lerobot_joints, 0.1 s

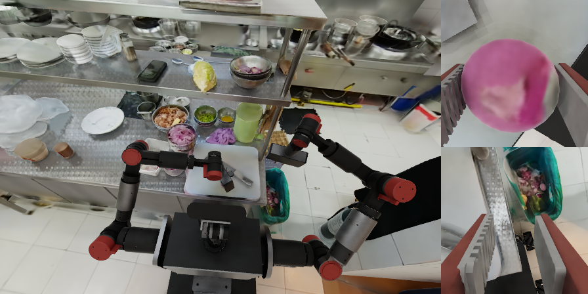R joints 45 67 2 -84 109 108 76, 363 -267 224, 36 -9 -93, -25 -97 -1, 23. L joints -51 103 12 -83 -138 67 -29, 304 -27 80, 12 -18 -98, -84 -54 0, 48. Camera -120 -6 920, 62 2 -79, 7 -100 3
{"right_j1.pos": 45.3, "right_j2.pos": 66.8, "right_j3.pos": 1.8, "right_j4.pos": -83.8, "right_j5.pos": 108.7, "right_j6.pos": 107.7, "right_j7.pos": 76.2, "right_grip.pos": 33, "left_j1.pos": -51.1, "left_j2.pos": 103.0, "left_j3.pos": 12.0, "left_j4.pos": -82.6, "left_j5.pos": -137.5, "left_j6.pos": 67.2, "left_j7.pos": -28.6, "left_grip.pos": 68}

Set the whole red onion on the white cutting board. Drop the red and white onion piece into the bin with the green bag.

{"right_j1.pos": 45.1, "right_j2.pos": 66.7, "right_j3.pos": 1.5, "right_j4.pos": -83.7, "right_j5.pos": 108.5, "right_j6.pos": 107.7, "right_j7.pos": 76.3, "right_grip.pos": 31, "left_j1.pos": -50.6, "left_j2.pos": 103.5, "left_j3.pos": 12.9, "left_j4.pos": -83.6, "left_j5.pos": -137.1, "left_j6.pos": 65.9, "left_j7.pos": -29.5, "left_grip.pos": 62}
